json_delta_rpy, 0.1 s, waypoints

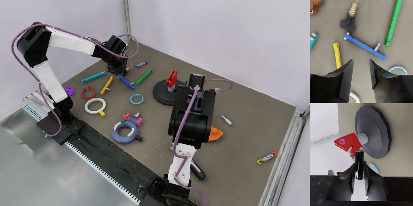R 390 -71 120, 67 49 -56, -48 -29 -83, 18. L 346 269 88, 60 21 -78, 32 -95 -1, 36. Camera -230 -399 776, 54 42 -73, 60 -80 -1

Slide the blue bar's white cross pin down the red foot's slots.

{"right": {"position": {"x": -25.3, "y": -4.4, "z": 15.5}, "rotation": {"roll": -2.4, "pitch": -2.2, "yaw": 4.6}, "grip": 0.00}, "left": {"position": {"x": -1.9, "y": -6.1, "z": 0.7}, "rotation": {"roll": 2.7, "pitch": 3.6, "yaw": -6.1}}}
